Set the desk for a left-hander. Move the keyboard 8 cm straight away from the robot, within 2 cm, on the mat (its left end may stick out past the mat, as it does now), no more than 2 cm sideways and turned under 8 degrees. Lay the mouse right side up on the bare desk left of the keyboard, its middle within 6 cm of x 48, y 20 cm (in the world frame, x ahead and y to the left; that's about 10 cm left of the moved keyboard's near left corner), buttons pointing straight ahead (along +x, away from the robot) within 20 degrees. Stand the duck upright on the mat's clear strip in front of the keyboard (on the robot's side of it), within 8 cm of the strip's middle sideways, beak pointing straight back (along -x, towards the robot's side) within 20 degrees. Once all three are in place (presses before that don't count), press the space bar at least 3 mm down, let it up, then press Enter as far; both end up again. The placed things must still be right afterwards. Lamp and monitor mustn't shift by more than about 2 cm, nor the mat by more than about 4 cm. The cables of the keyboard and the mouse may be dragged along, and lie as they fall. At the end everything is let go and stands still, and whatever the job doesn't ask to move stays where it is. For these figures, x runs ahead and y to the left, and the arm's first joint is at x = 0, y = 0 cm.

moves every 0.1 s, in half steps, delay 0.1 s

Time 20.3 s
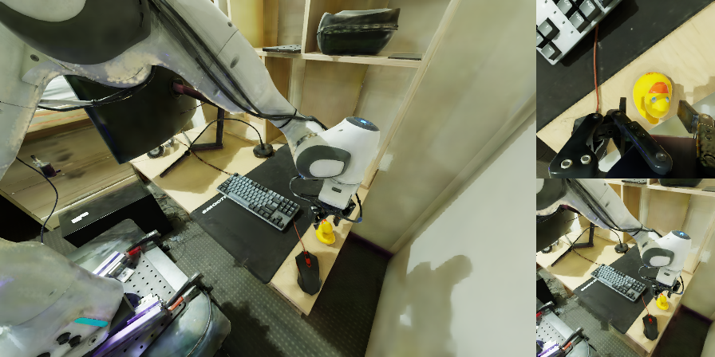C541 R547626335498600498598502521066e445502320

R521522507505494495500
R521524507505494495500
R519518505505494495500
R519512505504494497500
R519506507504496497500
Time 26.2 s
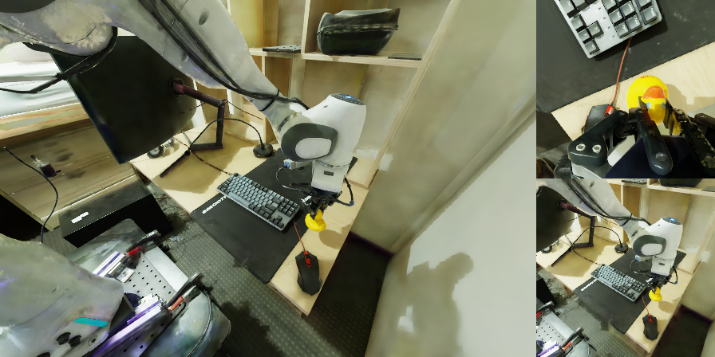C541 R536615337499600497588502547023e436489317

R417480499508440499490
R417482499506440499490
R417484501506440499490
R417486503506438499490
R417488503508438499490
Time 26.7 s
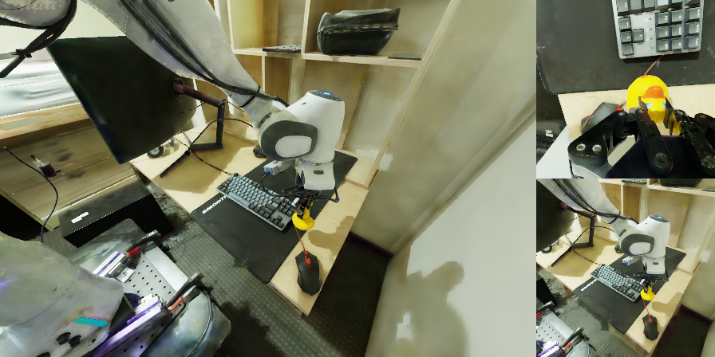C541 R526613337499600497569503572023e431483313

R417490503508438499490
R417490501508440499490
R419490500506440499490
R419490500506440497490
R419490502506438497490
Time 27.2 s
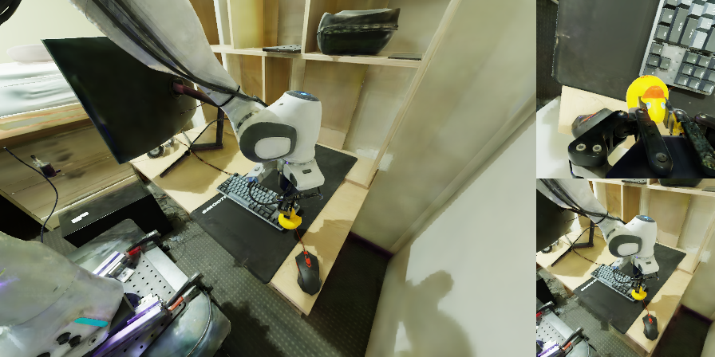C541 R514614337498600497539503592023e426477308

R419490502508438497490
R419490502508438499490
R421490502506438499490
R421488502506438499490
R421488502506440497490
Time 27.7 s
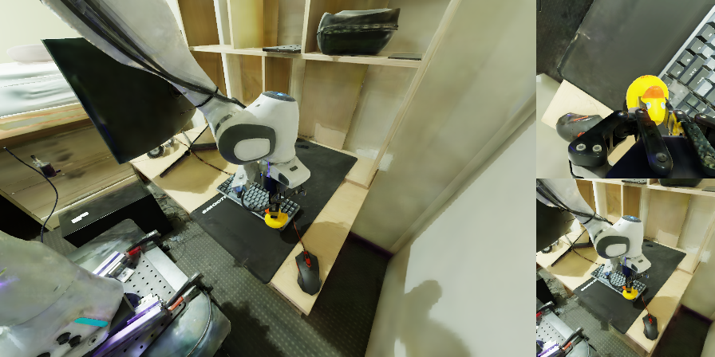C541 R502614338498600497501503600023e421473302

R422490504508440497490
R421490502508438497490
R421490502508438499490
R423490502508438499490
R423490502508438499490
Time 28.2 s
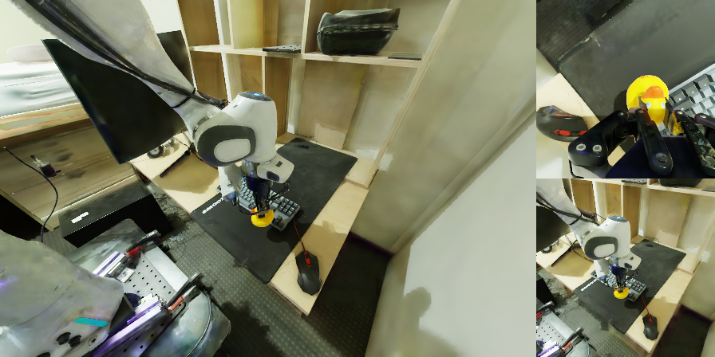C541 R492614338498600497469503595023e417470298

R423492502508438497490
R423496502506438497490
R424498504506438497490
R424508504508440497490
R426516503508440499490
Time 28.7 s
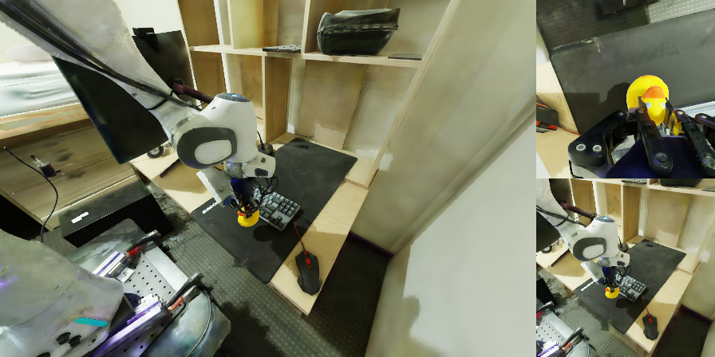C541 R480615339498600496438502578023e413468294

R434532502508452499490
R445542500506464497490
R456546503506476497490
R466546503506482497490
R476536504506488499490
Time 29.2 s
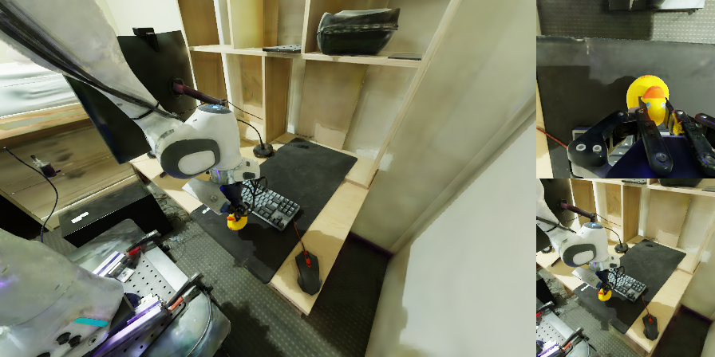C541 R471621339499600497421501561023e412468295

R484532502506492499490
R490528504506496499490
R494526503506496497490
R496524501506496497490
R496524501506498497490
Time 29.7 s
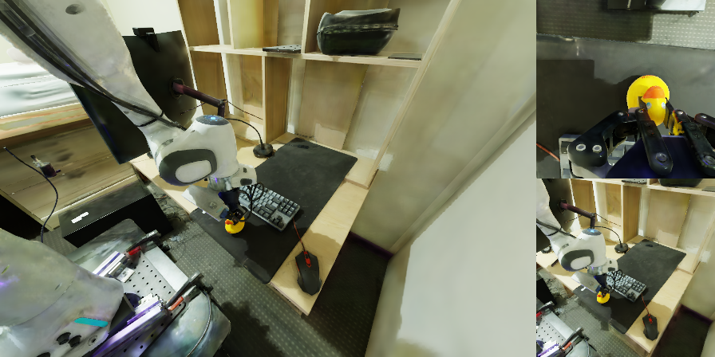C541 R469626339499600497419501559023e414470300

R498522498
R498520498
R500514498
R502508498
R502504498
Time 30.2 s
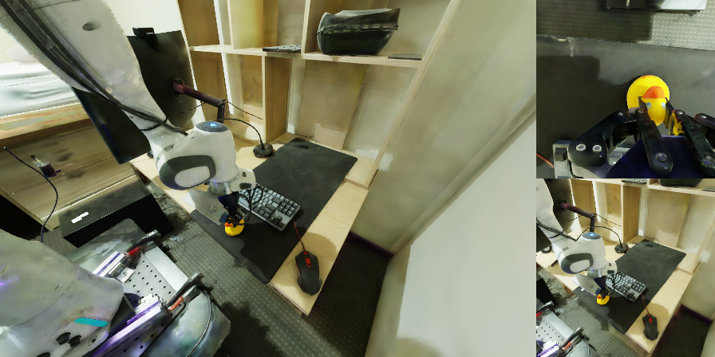C541 R468630339499600497419501559023e416471303

hold
hold
hold
hold
hold
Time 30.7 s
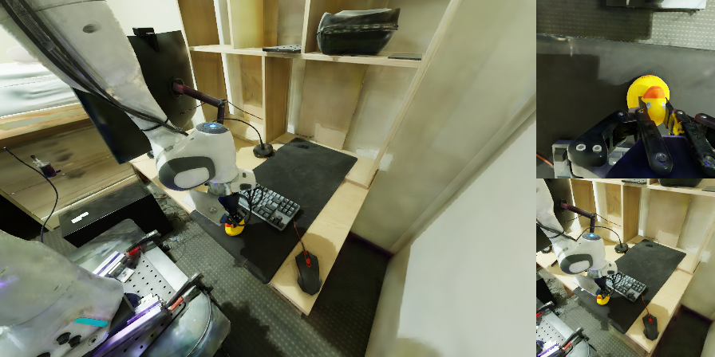C541 R468630340499600499419500558023e416471303

hold
hold
hold
hold
R502498498500500500540
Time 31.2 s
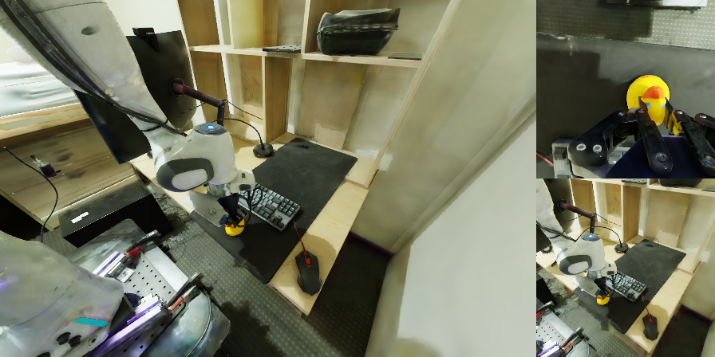C541 R468630340500600500418500558023e416471303

R502498498500500500540
R502498498500500500540
R498498498498500500540
R496470499498500500540
R496444501498500500536
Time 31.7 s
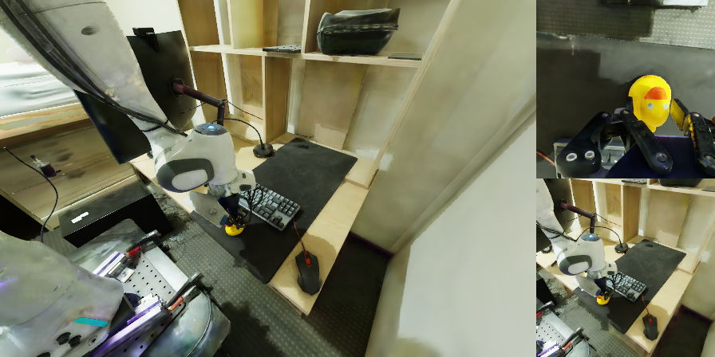C541 R469630339500600500419500558056e416471302

R515406490498494502527
R527376480499490504517
R547394466501486504508
R564424456500484502500
R571458449498480502500
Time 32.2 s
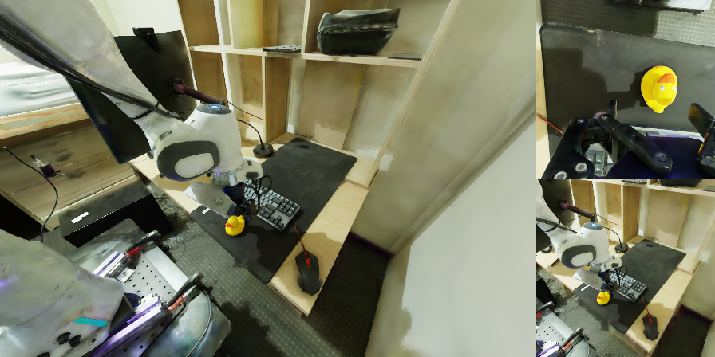C541 R475617337501600501415501553088e412467292

R558482455494482503500
R562496456494480503500
R569502459495480505500
R578506456495478505500
R567506463495482505500
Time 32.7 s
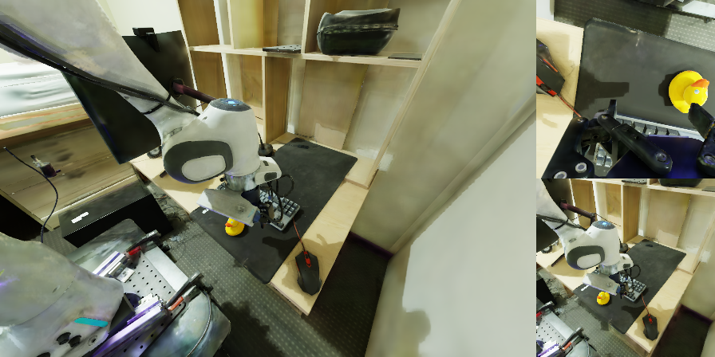C541 R487614328502600502410501543088e413467289

R571508463495482505500
R573508462495480505500
R583508459495478507500
R569506465497482507500
R573506464497482507500
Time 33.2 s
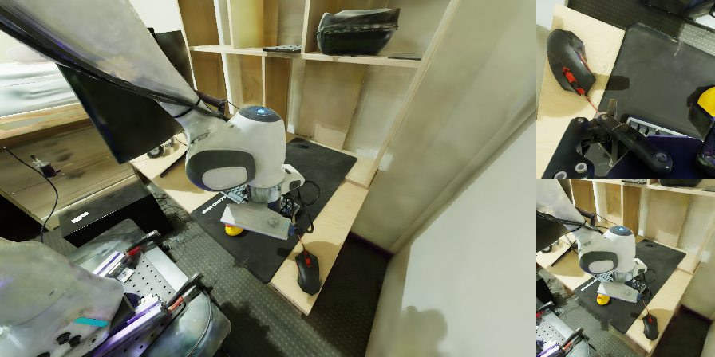C541 R500615320502600500405502531088e419469293

R576508466497482505500
R583508463497480505500
R569508473497482507500
R571516473499482506500
R567520475499482506500
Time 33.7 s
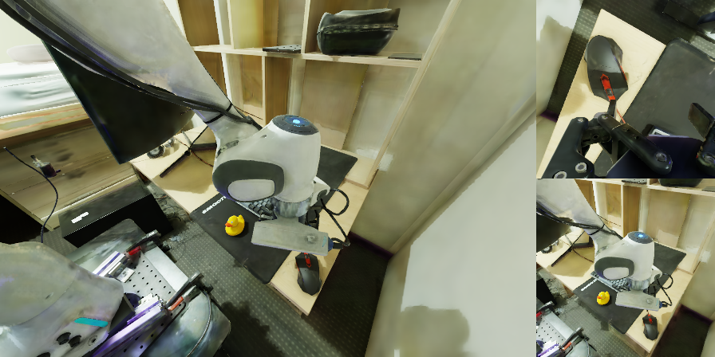C541 R514616312503600499402503520088e427473295

R565524478499482506500
R560524481499484506500
R545518489499490506500
R534518497501494506500
R527518502501496506500
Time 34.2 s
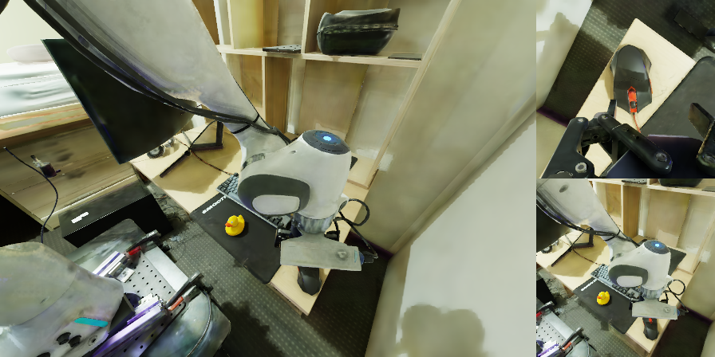C541 R524621305502600499401503511088e435478297

R521518505501496506500
R519518505501498506500
R517516503
R517514503
R517512503501498504500
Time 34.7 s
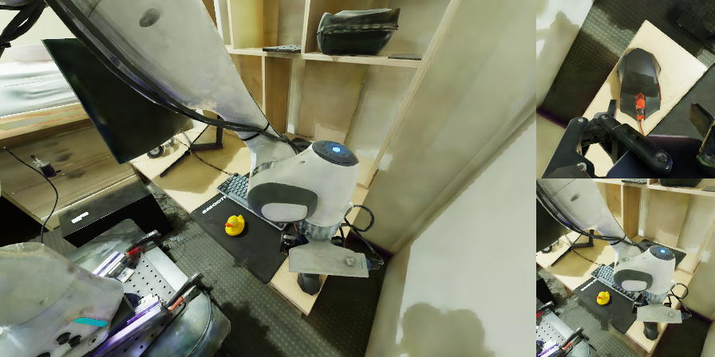C541 R526624304502600499400502510088e438481298

R517512505
R515508508
R511504508
R509500509
R508496511
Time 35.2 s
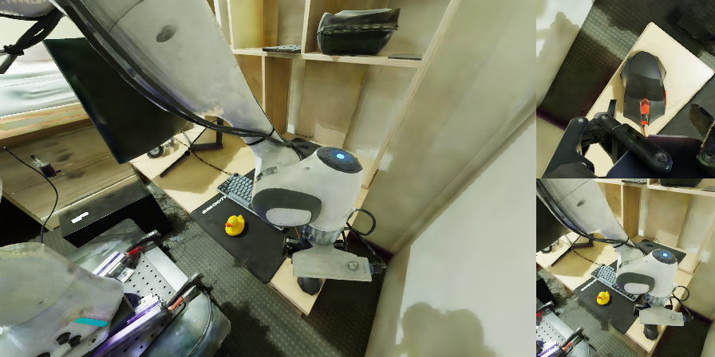C541 R528626304501600498400501509088e440483299

R508496511
R508496511
R505496509
R503498506
hold
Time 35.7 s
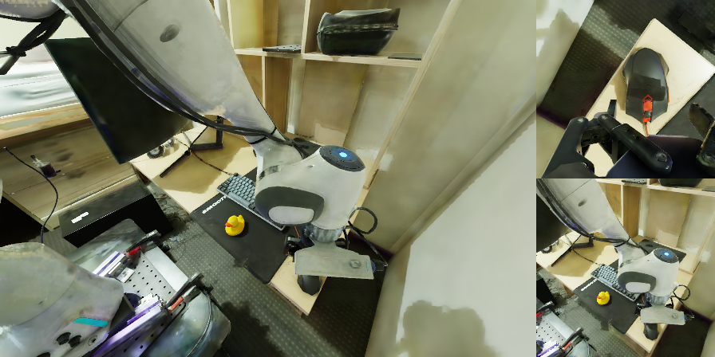C541 R529626305501600499400501509088e441483299

hold
hold
hold
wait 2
R498520500500492500500
R498536500500486500500
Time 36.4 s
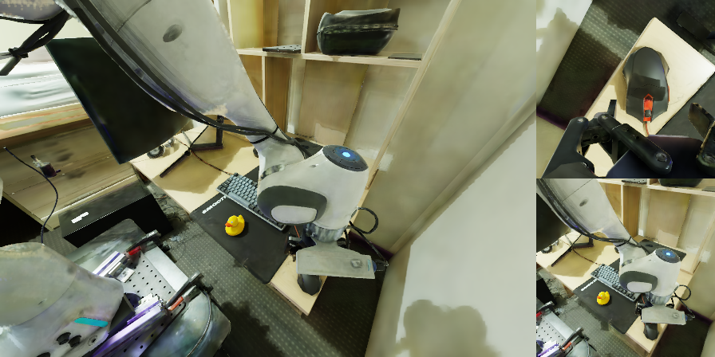C541 R529626305500600499400500508088e441484299

R500548500500484500500
R506540499500488498500
R512536498499492496500
R514532500499496494500
R514528500499498494500
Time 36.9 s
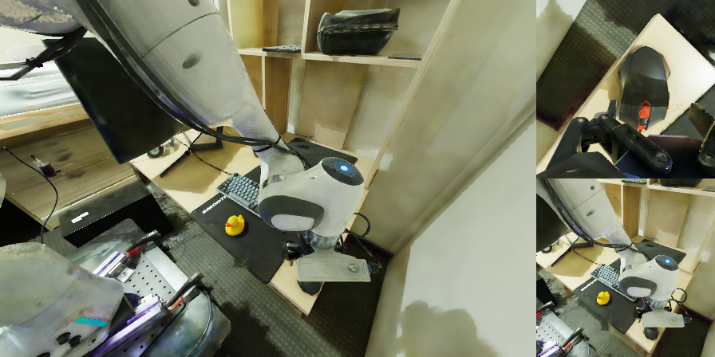C541 R527633305497600499400497501088e444487300

R512526500499500494500
R512524498499500494500
R512522498499500494500
R512522498499500494500
R512518498499500494500
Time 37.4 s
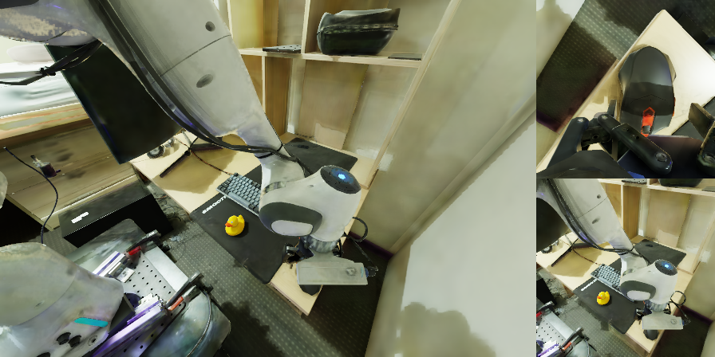C541 R527637305497600499400497501088e447489301

R512512498499500494500
R512506498499498494500
R512502498499498492500
R510502498499500492500
R506502499
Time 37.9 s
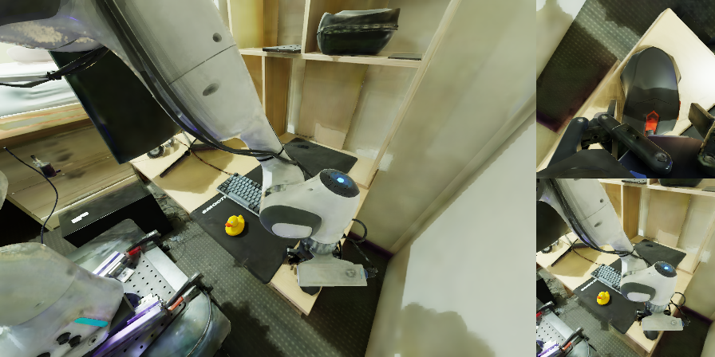C541 R528639305498600499400498501088e448491301

hold
hold
R496500499
R494498499
R494498501
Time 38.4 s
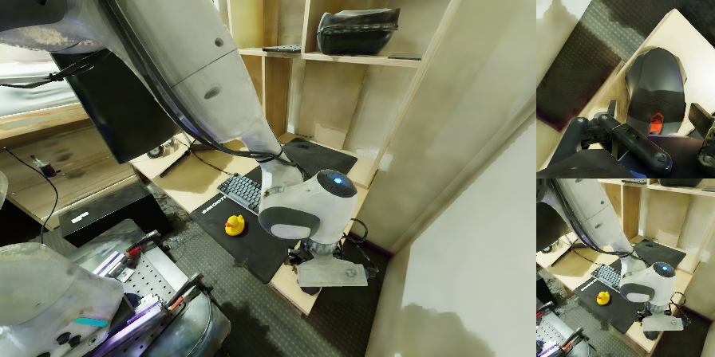C541 R529639305500600499400500501088e448491301

R496496501
R496496501
R498496502
R498496502
R498496502
R498496502
R498496502
R498496502
R498496500
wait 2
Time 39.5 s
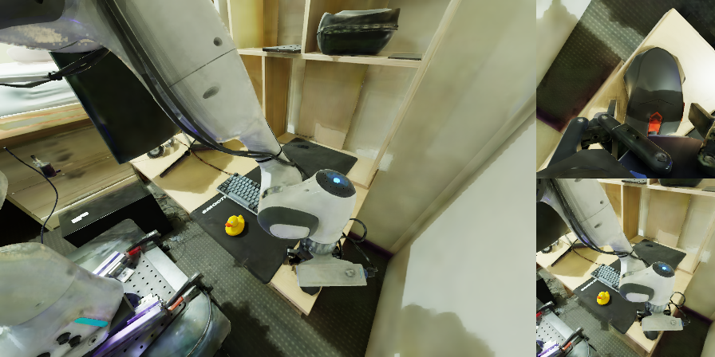C541 R529639305500600499400500501088e448491301

hold
hold
hold
R500500500500500502460
R500502500500500502460
R500502500500500502460
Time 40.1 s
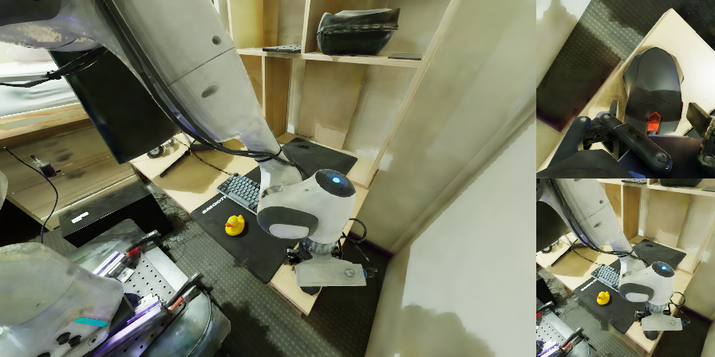C541 R529639305500600499400500501079e448490301

R500502500500500502460
R500502500500500502460
R500502500500498502460
R500482502500498502460
R501462504
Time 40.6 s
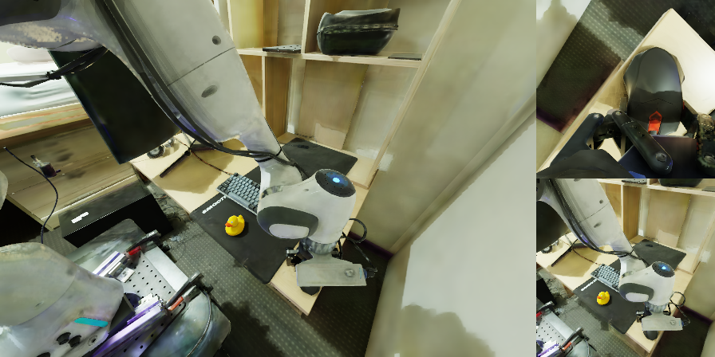C541 R529639305500600499400500501065e447490301

R498430516
R500402528
R498416525
R496440515
R492470501
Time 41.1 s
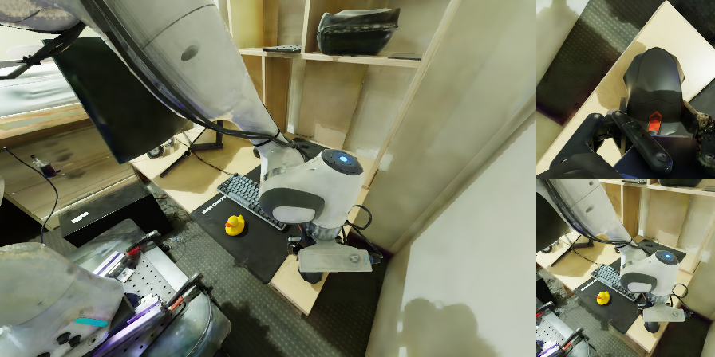C541 R529628310500600501400500501065e443486301

R492490489
R494498487
R496498488
R497496492
R499494496
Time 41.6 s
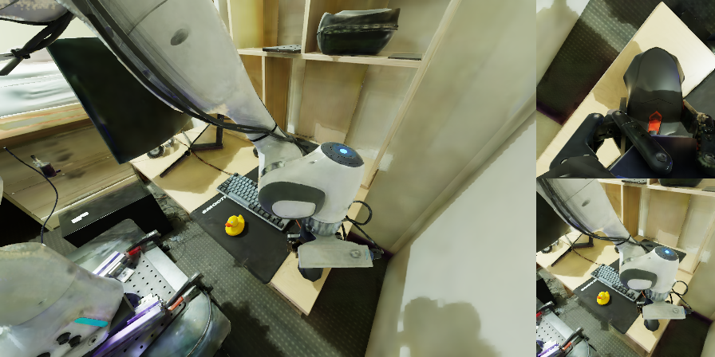C541 R529626309499600500400499501065e441484300

R500494500
R500496502
R498496502
R498498500
hold
